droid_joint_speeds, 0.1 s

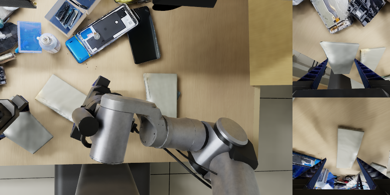R joints -42 -18 55 -118 -34 100 105, 241 46 55, 8 16 -98, -91 42 0, 103. L joints -21 75 -40 -130 71 76 -12, 187 235 48, -12 -13 -98, 74 -67 0, 91. Camera 286 6 859, -3 -16 -99, 2 -99 16

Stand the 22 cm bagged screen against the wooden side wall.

[-0.31, 0.12, 0.39, 0.33, 0.07, -0.24, 0.65, 0.00, 0.06, -0.06, 0.08, 0.00, -0.03, 0.07, 0.01, 0.42]
